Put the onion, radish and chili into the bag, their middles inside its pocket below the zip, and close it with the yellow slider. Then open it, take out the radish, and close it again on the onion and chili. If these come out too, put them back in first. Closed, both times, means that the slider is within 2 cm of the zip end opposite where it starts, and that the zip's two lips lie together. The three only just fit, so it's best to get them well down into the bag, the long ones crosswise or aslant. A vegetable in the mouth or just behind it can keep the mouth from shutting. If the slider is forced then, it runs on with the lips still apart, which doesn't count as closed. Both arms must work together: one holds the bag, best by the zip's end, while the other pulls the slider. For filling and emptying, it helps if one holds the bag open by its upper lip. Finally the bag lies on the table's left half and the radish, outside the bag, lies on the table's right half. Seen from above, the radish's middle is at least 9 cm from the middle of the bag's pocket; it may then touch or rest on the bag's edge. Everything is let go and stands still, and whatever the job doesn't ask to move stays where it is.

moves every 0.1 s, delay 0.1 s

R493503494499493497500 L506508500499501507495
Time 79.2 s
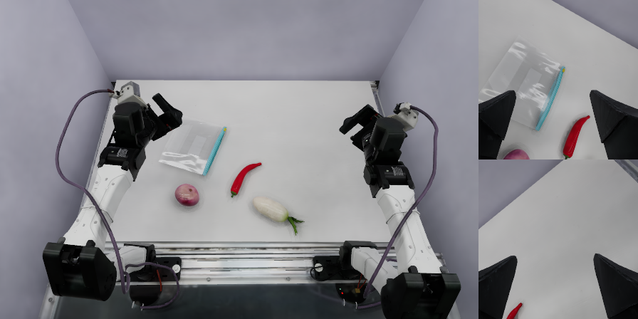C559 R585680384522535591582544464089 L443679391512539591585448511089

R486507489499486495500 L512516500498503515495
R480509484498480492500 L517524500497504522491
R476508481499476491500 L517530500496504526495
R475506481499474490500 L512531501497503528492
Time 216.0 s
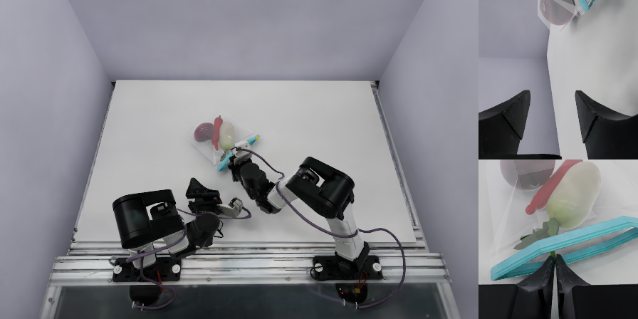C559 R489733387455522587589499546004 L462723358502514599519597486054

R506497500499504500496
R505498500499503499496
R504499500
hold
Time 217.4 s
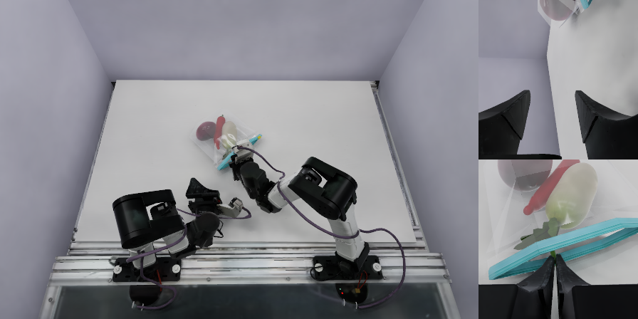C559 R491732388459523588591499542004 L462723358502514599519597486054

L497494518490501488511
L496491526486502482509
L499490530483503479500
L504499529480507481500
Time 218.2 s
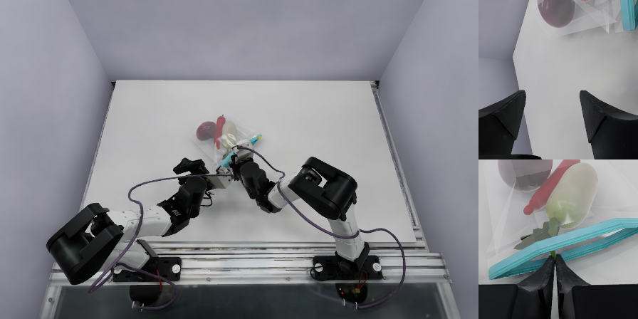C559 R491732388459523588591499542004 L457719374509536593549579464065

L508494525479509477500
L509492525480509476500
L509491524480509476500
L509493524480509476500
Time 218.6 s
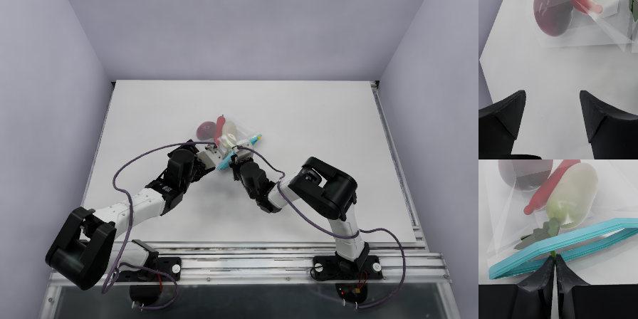C559 R491732388459523588591499542004 L455716383520549585563560451065

L509492523480509475500
L509490523480509475500
L509488523481508475500
L510486523481508475500
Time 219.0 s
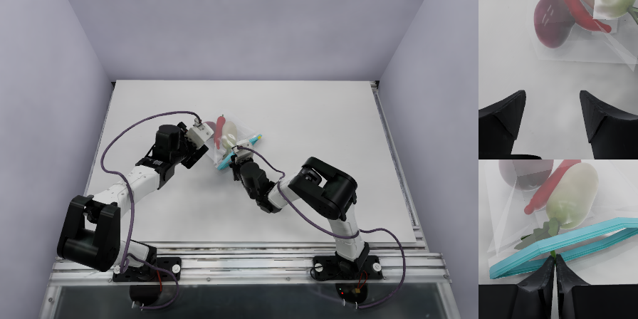C559 R491732388459523588590499543004 L454715392534558574572535440065

L511486522482508476500
L515490522482508480500
L519493522482508484500
L527499522483508491500
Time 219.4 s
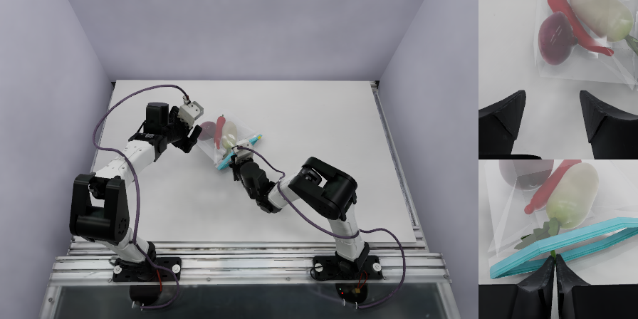C559 R491732388459523588590499543004 L455713402547562563574511434065

L530504522483508497500
L532508520485507502500
L534511518486507505500
L529514510489506505500
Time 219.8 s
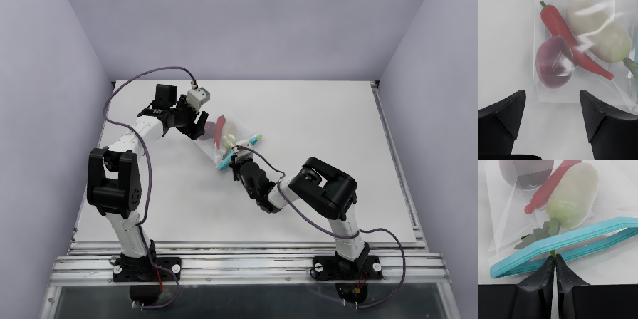C559 R491732388459523588590499543004 L462716411550569553571502430065

L518515506491504505500
L506514500495501504500
L501511499497501503500
L500512496497500502500
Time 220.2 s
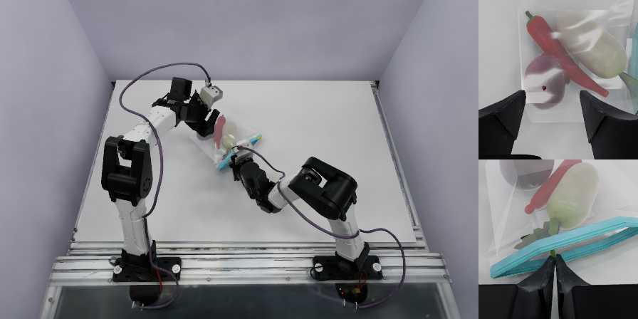C559 R491732387459523588590499543004 L468720414550574546569500427065

R500500500501500501497 L500512496497499502500
L498512493497496502500
R500500500502500501497 L496512490497492502500
R499500500503500502497 L494512487497489502500
R499500500504500502497 L492512483496487502500
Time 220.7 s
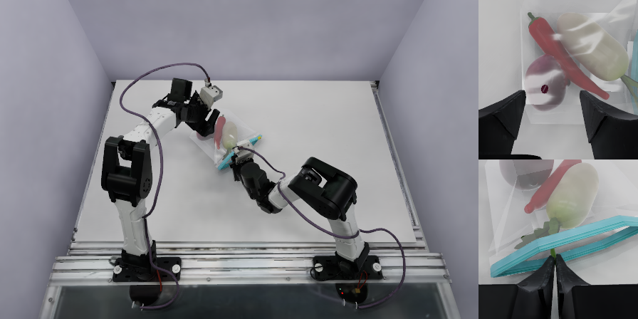C559 R491732387459522588590499543004 L468720414548572550572500431065

R498500501504500502497 L491512481495487502500
R498500501504500502497 L491512480494487503500
R499500501504501502497 L492512480493489503500
R499500501504501502497 L492512479493490503500
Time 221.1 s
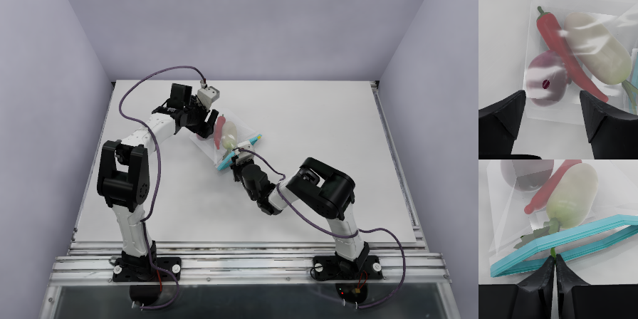C559 R491732387458519589590499543004 L466720413542571556580500440065

R499500501504501502497 L491512478493490503500
R499500501503500501497 L492513479493492503500
L494513480493494504500
R502500501 L496513482493496504500
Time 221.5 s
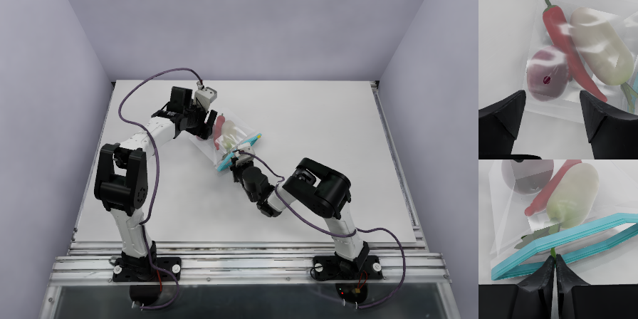C559 R490732387458516589590499543004 L465720411538571559585500447065

L497513483493498503500
L497512483494500503500
L497512483494500503500
L497512484494501503500
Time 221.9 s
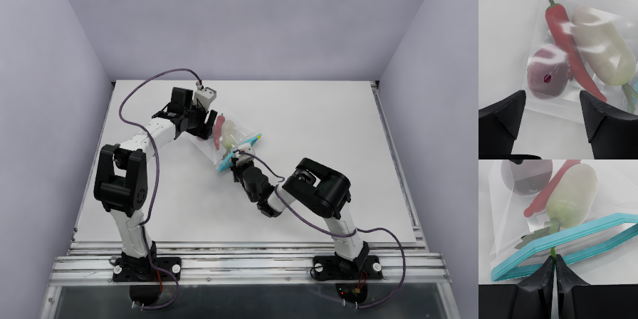C559 R490732387458515589590499543004 L464720411535571560586500449065

L498512486494501503500
R501502500 L498512488494501502500
R500502500 L499511490494501502500
R500502500 L499510491495501502500
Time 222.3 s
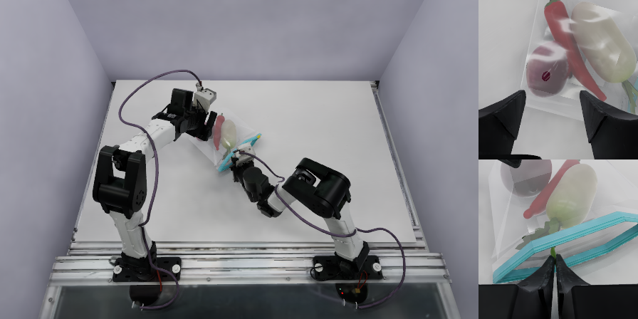C559 R490732387458515589590499543004 L464720410535572560586501450065

R500502499 L499510492495501502500
R500502499 L499510492495501502500
R499502499 L499510492495501502500
R500502500 L499509492495501501500
R500502500 L499509493496501501500
R500502500 L499509493496501501500
R500502499 L499509493496501501500
R500502499 L499509493496501501500
R500502500 L499509493496501501500
R500502500 L499509493496501501500
R500502500 L499510493496501501500
R500502499 L499509493496501501500
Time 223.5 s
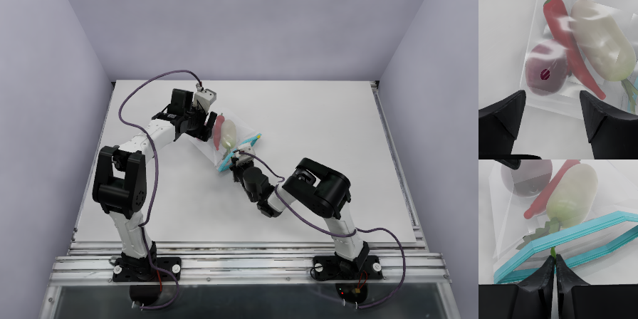C559 R490732387457515589590499543004 L464720409535572560586501450065

L503504497496504501500
L507498501496506501500
L513496505496512502500
L519495510497517501500
L524496516500521499500
R500498501 L526497516501524498500
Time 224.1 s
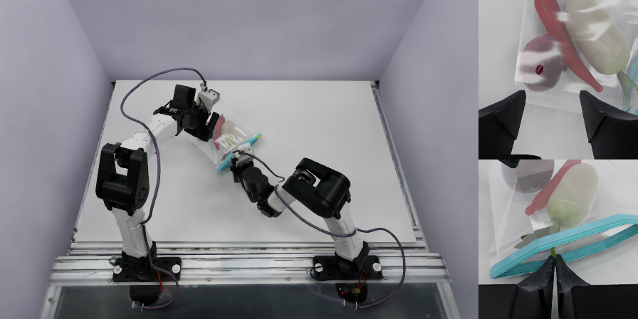C559 R490733387457517589590498543004 L466720409536577552582500443065

R500497501 L522497513502519497500
R500496501501502502497 L518501511503514497500
R499496501502504502497 L515504510504510496500
R500495501502507502497 L513505510504507496500
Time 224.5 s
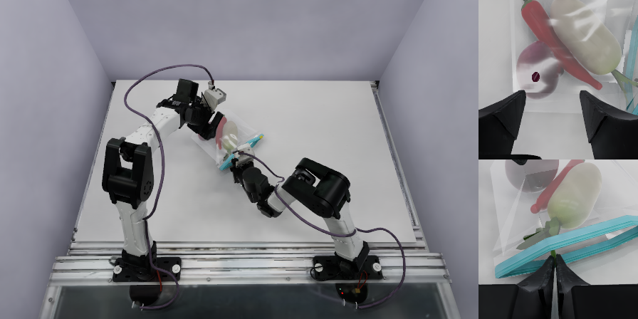C559 R491734387458517589590498543004 L469721410543578545573499432065

R500495501502510502497 L512505511503505496500
R498494500502514502497 L511505511503504496500
R497493501502517503497 L511505511503504497500
R498493502502520503497 L510505511503504497500
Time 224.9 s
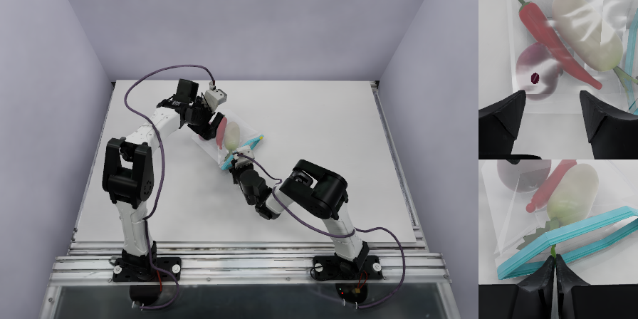C559 R491734386467516593594497534004 L469721410544578544571499430065

R501495502502521502497 L510505511503503497500
R502495502502522502497 L510505511503503497500
R503495502502522502497 L510505511503503497500
R504496502502522502497 L510505511503503497500
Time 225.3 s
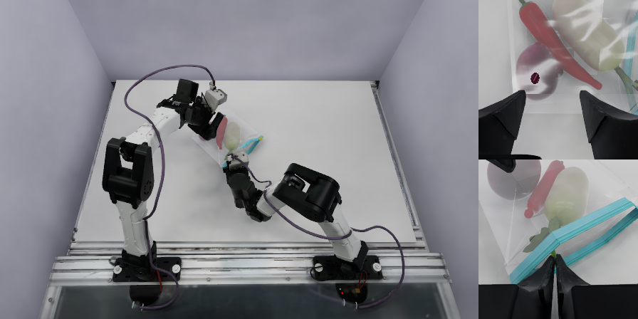C559 R490733386483514598598497518004 L470721410545578544571499430065

R505496501502521502497 L510505510503503497500
R503497499501516502497 L510505510503503497500
R500497497501511501497 L510505510502503497500
R498498496500505501497 L510505510502503497500
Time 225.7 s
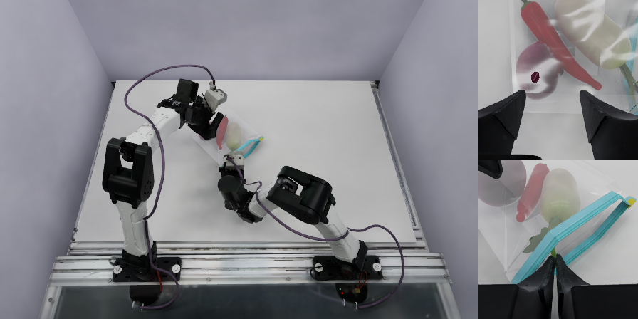C559 R491733386496512599600497504004 L470720410545578545571500430065

R494499494500501501497 L510505510502503497500
R494499494 L510505510503503497500
R494499495 L509505510503503497500
R494499496500499501497 L509505510503503497500
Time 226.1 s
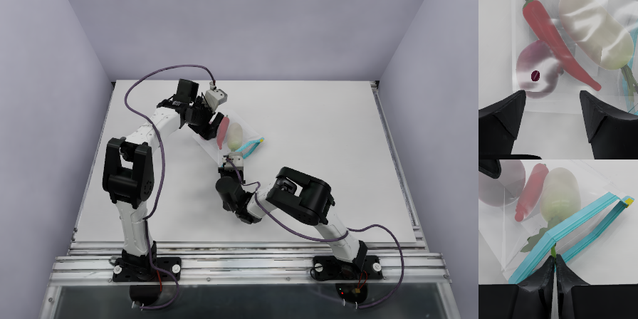C559 R491733385498512599600497502004 L470721410545577544571499429065

R495498497 L508505510502502498500
R495498497 L507505510502502498500
R495498497 L507505510502502498500
R495498497 L506504510503501498500
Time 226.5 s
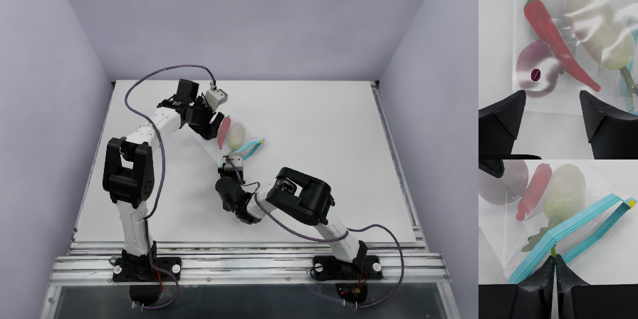C559 R490733384498512599600497502004 L470721410546577544570499429065

R496498498 L506504510503501498500
R497498499 L505504510503501499500
R498497500 L505505510
R498497501 L505505510
